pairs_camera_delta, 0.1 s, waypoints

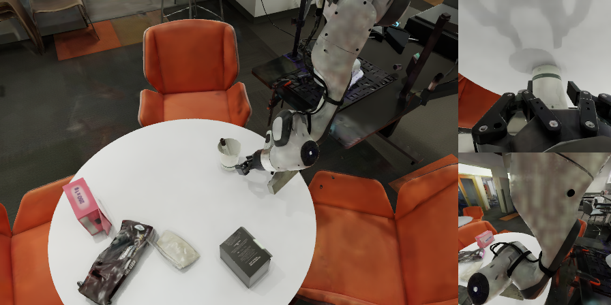R 51 39 1162, -49 11 86, -70 53 -47, 57. Camera 972, 1 -65 -76

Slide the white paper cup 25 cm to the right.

position x=-6 y=+18 z=+20 rotation rx=-0.6 ry=+1.4 rz=+0.3 grip=-1
